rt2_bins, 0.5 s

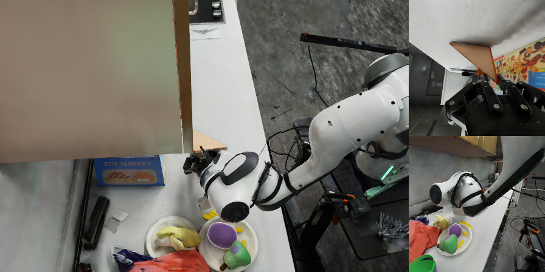R 656 -64 108, 9 -89 -44, 99 14 -9, 27. Camera 793 631 1064, -14 -61 -78, -98 21 1

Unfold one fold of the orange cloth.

0 128 147 128 189 151 159 177
